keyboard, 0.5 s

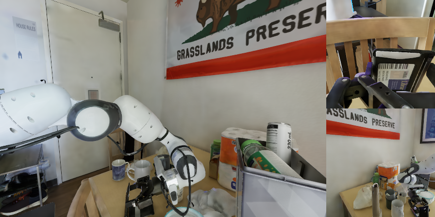R -145 434 503, -95 25 -17, -18 0 98, 80. Camera 517, 0 12 99, 100 -1 0

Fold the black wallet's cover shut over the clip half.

> a1 w1 x10
